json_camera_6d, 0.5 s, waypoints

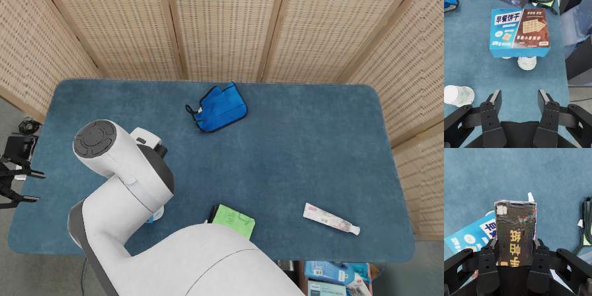R -211 95 681, -4 34 94, 88 45 -12, 40. L -487 101 625, 48 32 81, 0 93 -37, 50. Camera 873, 2 -36 -93
{"right": {"position": [-0.211, 0.095, 0.681], "rotation": [0.469, -0.825, 0.316, 0.882, 0.455, -0.123], "gripper": 0.040}, "left": {"position": [-0.487, 0.101, 0.625], "rotation": [0.876, -0.174, -0.451, -0.004, 0.931, -0.366], "gripper": 0.050}}

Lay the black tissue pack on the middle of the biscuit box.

{"right": {"position": [-0.262, 0.123, 0.686], "rotation": [0.477, -0.819, 0.319, 0.879, 0.451, -0.156], "gripper": 0.025}, "left": {"position": [-0.487, 0.101, 0.625], "rotation": [0.875, -0.174, -0.451, -0.004, 0.931, -0.366], "gripper": 0.050}}
